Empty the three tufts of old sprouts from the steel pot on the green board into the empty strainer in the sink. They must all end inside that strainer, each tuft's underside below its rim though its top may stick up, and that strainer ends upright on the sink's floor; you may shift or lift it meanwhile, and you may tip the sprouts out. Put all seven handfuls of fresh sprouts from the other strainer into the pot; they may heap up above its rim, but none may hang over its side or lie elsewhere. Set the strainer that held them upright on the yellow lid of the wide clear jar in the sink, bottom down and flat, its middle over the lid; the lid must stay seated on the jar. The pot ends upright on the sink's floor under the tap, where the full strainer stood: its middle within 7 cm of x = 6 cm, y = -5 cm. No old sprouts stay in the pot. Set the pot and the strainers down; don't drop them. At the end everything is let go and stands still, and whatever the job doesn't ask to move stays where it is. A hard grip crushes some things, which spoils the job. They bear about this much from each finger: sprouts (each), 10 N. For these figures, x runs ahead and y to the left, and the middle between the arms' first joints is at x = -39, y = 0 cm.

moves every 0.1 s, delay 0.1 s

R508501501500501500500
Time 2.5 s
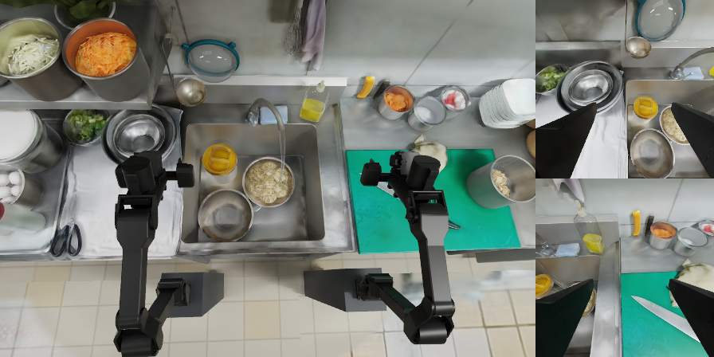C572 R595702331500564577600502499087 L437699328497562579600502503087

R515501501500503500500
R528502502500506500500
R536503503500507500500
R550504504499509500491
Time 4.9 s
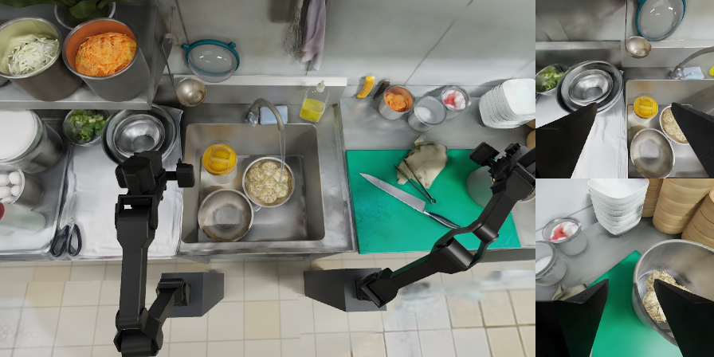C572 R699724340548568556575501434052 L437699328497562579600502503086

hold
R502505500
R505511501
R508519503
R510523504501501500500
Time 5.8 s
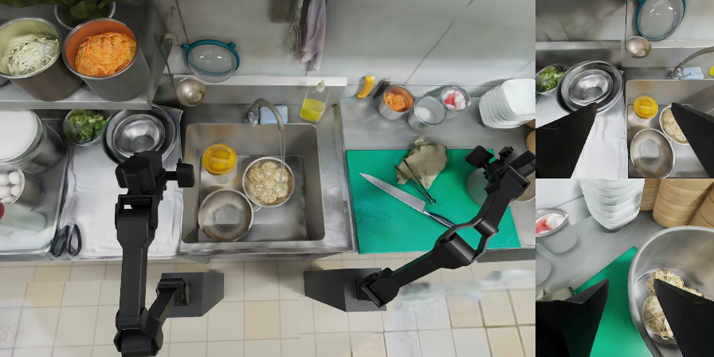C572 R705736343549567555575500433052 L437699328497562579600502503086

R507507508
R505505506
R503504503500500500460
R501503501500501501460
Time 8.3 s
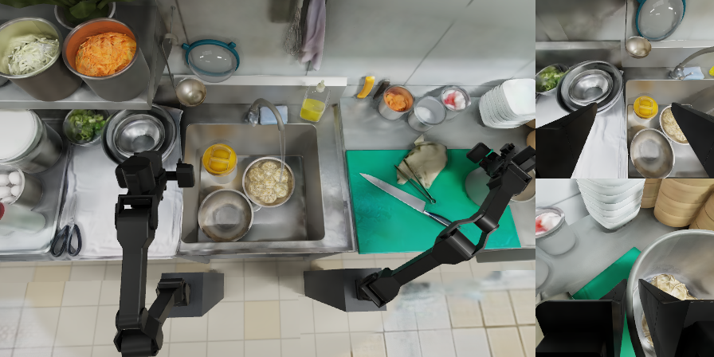C572 R706735345547570554574501433010 L437699328497562579600502503086

R483460496501498499491
R476465496500497499491
R470465495500497499491
R457465496500495499491
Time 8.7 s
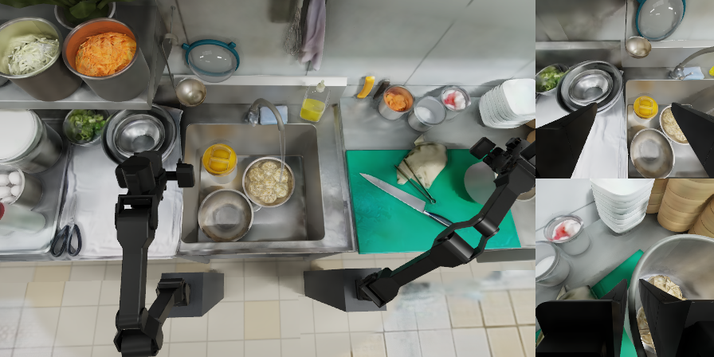C572 R698723344544571555576502436010 L437699328497562579600502503086

R447465496501493499491
R436474498501490499491
R431483500501488499491
R427489502501487499491
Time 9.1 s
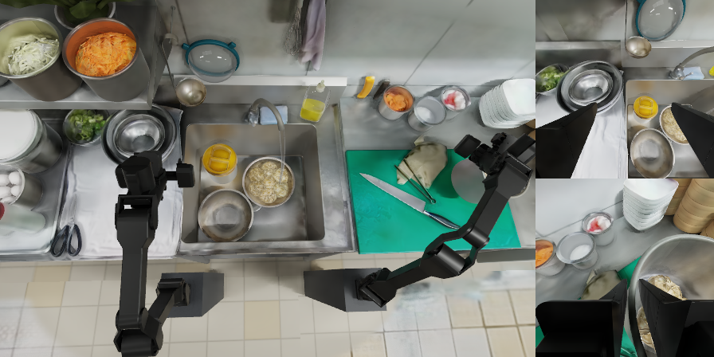C572 R675713343538572558583502444010 L437699328497562579600502503086

R427493503501487499491
R426494503501487499491
R427495502502487498491
R427494501502486499491
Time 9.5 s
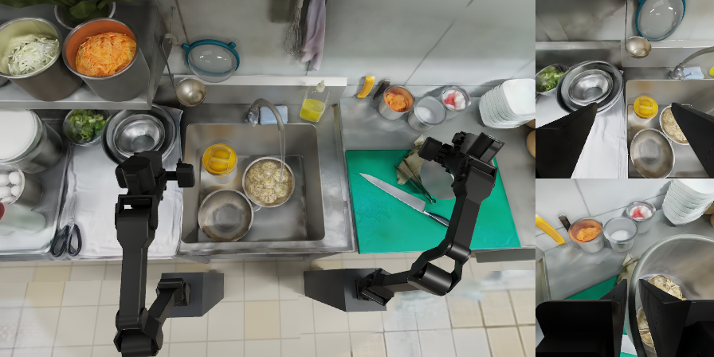C572 R645713344525572564592502461010 L437699328497562579600502503086

R427495500502485499491
R428496499502484499491
R430497498502484499491
R440497497502485499491
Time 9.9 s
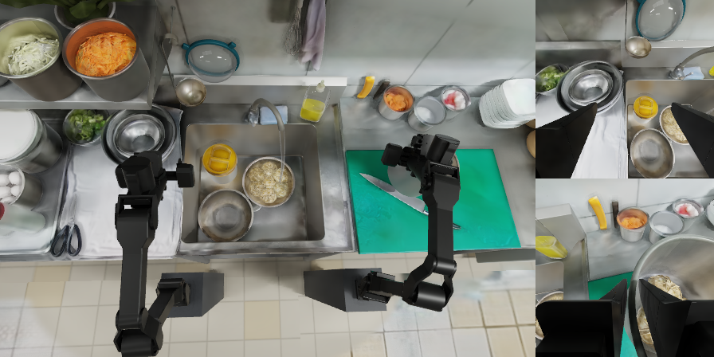C572 R615714344511573568598502482010 L437699328497562579600502503086

R449497497502487499491
R461497498501490500491
R464496498502490500491
R461497496502489500491
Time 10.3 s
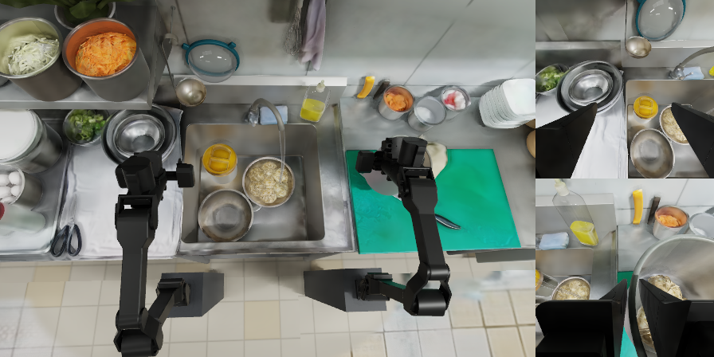C572 R595715342499573568600501500010 L437699328497562579600502503086

R456498494502487500491
R445501491502483500491
R439504488502481500491
R434506485502479500491
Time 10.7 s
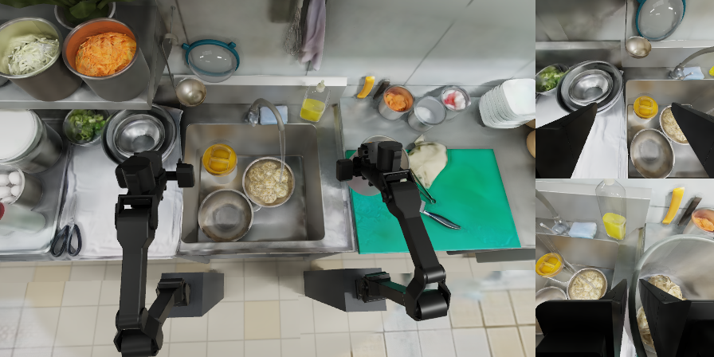C572 R576718339485573566598502520010 L437699328497562579600502503086

R435507483501478500491
R436509480502477500491
R438510479502477500491
R440511478502477500491
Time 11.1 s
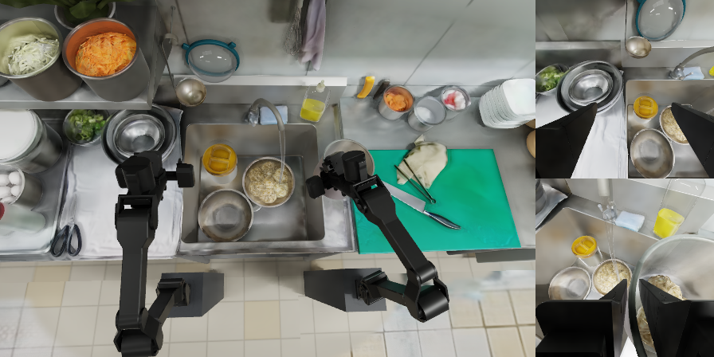C572 R550723331466574558587502549010 L437699328497562579600502503086

R442511478502477500491
R451508481502480501491
R458507484501483501491
R472501490501489501491
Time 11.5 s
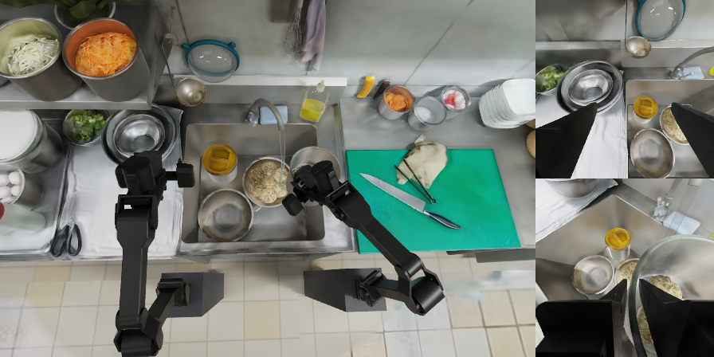C572 R529730322450574545568502573010 L437699328497562579600502503086

R480499493502493501491
R490495498502497501491
R496494501
R499492503
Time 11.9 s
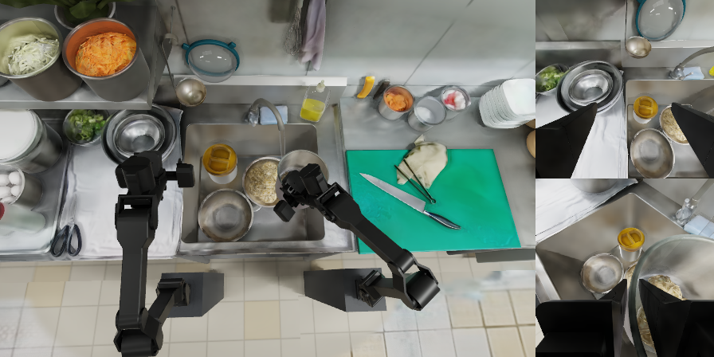C572 R522732319446575540562502579010 L437699328497562579600502503086

R500492503503500502491
R499492503502500502491
R499492502
R499495501
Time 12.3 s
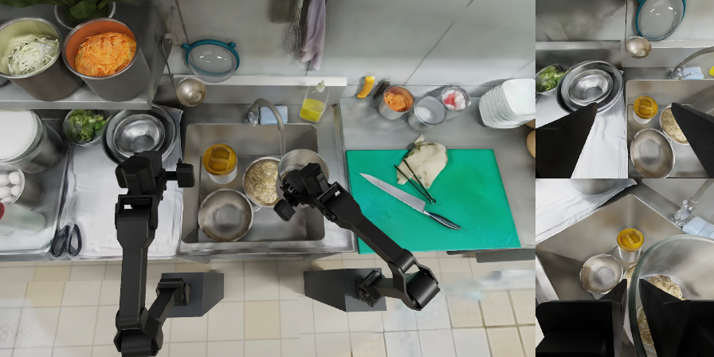C572 R522731319446574540562502579010 L437699328497562579600502503086

R500497501
hold
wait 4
R494504500499501503491
R487508499497502506491
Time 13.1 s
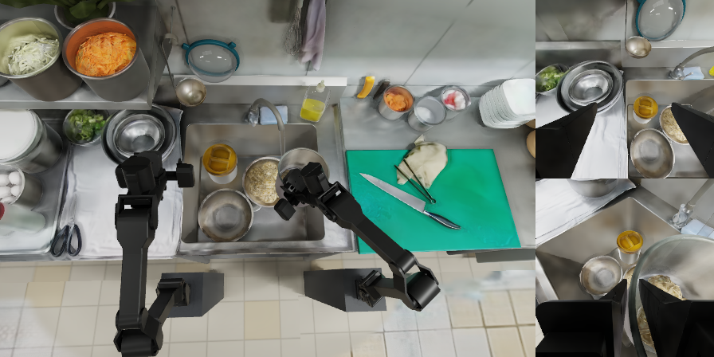C572 R522731320445573541562502579010 L437699328497562579600502503086

R477517499493503511491
R469522499490504514491
R460528500488506519491
R454531499487507522491
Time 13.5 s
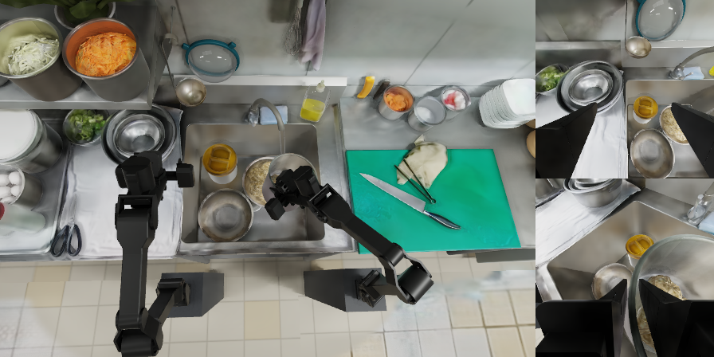C572 R512737319436567538564519574010 L437699328497562579600502503086

R452534499486508523491
R451532500486508524491
R451533499485507524491
R451532499485507524491
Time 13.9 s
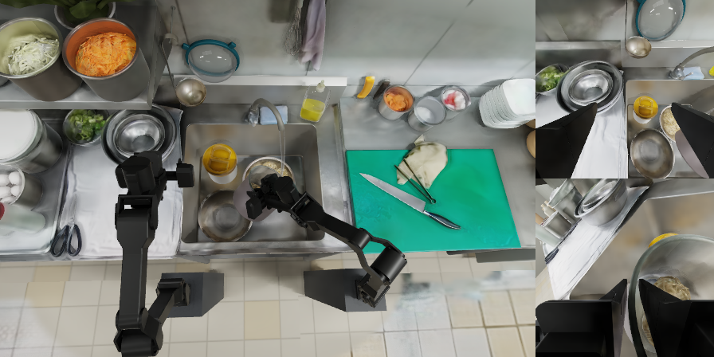C572 R493751319422551535561552559010 L437699328497562579600502503086

R453531500485507524491
R457532501483507523491
R466530504481506523491
R472529506480505523491
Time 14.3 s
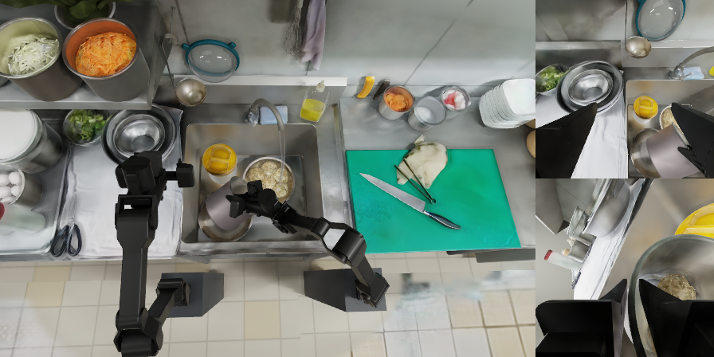C572 R475764319412533535545580539010 L437699328497562579600502503086

R482527508479505521491
R489524509479503520492
R497520508480502516492
R500516508482501514492
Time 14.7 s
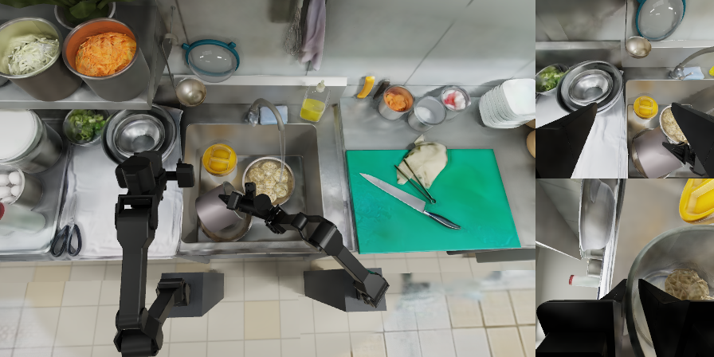C572 R468776322408518535523597510009 L437699328497562579600502503086

R503515509483502513492
R504515510483503513492
R504513508483504512492
R504511507484504511492
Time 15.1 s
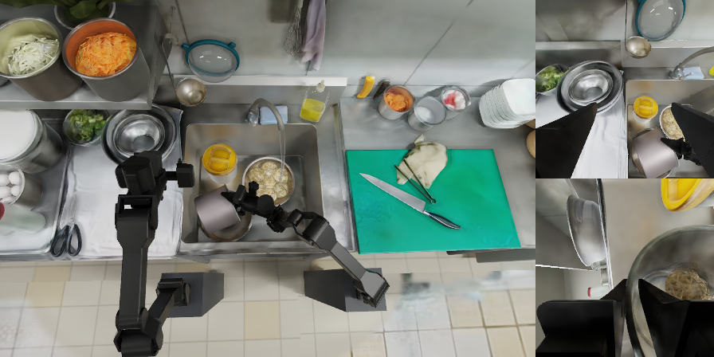C572 R469782326407510537505599487009 L437699328497562579600502503086

R504510507486505510492
R504509506487505509492
R504508506487505508492
R503507506487505507492
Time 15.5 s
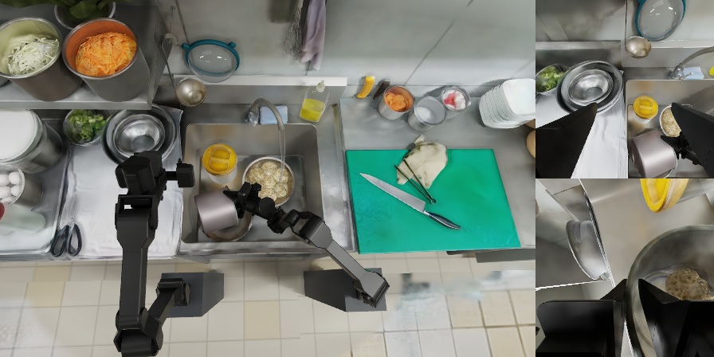C572 R471786328410505542491595469009 L437699328497562579600502503086

R504507506488505507492
R503506504489504508492
R505506504489503508492
R504506504489503507492
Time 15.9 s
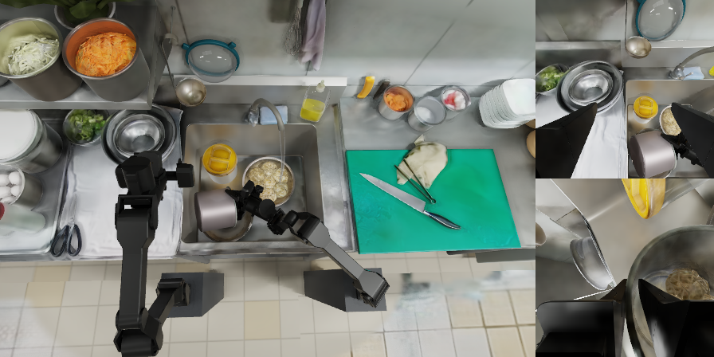C572 R472789330412504548479587455009 L437699328497562579600502503086

R504507503489502507492
R504507503489502508492
R505506503490502508492
R505507504490503507492
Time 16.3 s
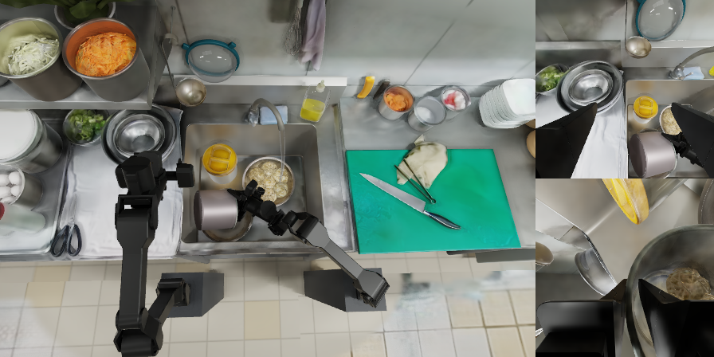C572 R474791331414503551470577444009 L437699328497562579600502503086

R504506503490502507492
R503505503491502506492
R503503502495501504492
hold
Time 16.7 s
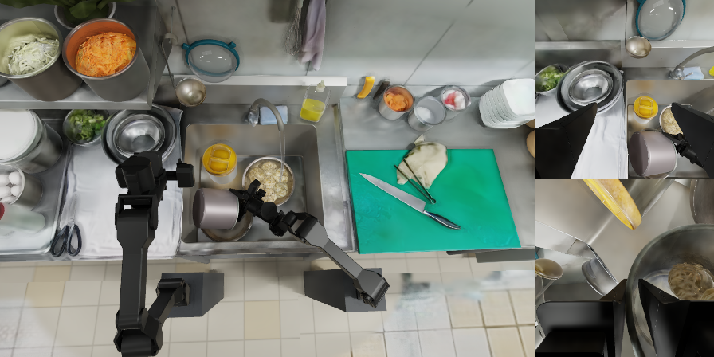C572 R475793332415501553461568437009 L437699328497562579600502502086

hold
hold
hold
hold
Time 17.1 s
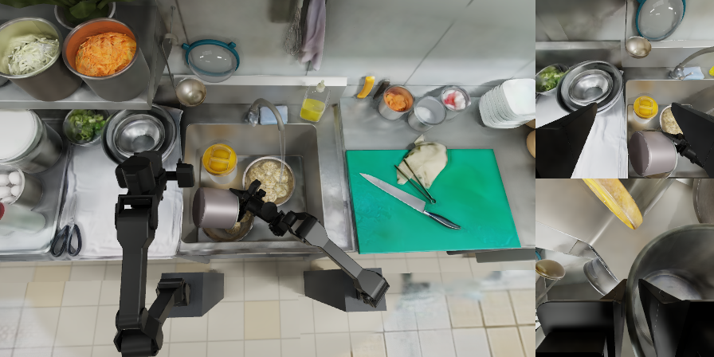C572 R475793333416501554460567437009 L437699328497562579600502502086

hold
hold
hold
hold
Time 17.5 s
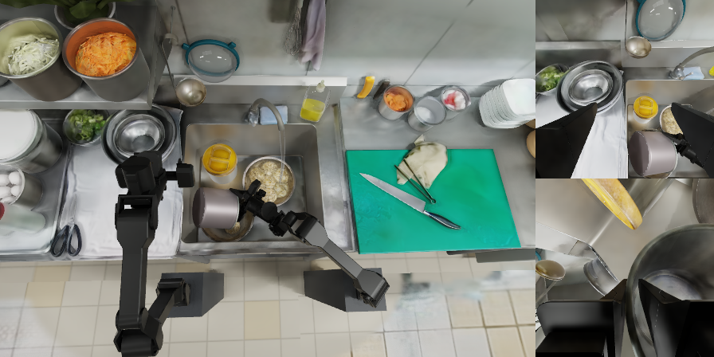C572 R475793333416501554460567437009 L437699328497562579600502502086

hold
hold
R498498499504499497492
R496495498508499494492
